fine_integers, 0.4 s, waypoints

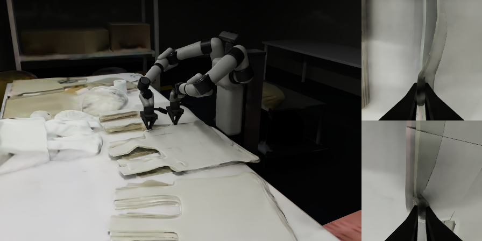R 430 -88 79, 1 0 -100, -16 99 0, 8. L 265 -120 79, 0 -1 -100, -17 99 -1, 8. Camera 937 1751 820, -33 -88 -34, -94 35 0
42968,-8788,7909,-2487,31223,-60,840,26457,-12011,7896,2677,-31265,192,846

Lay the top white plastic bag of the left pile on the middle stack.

42194,-9609,6371,-2488,31220,-99,0,25676,-12417,6117,2915,-31256,94,0
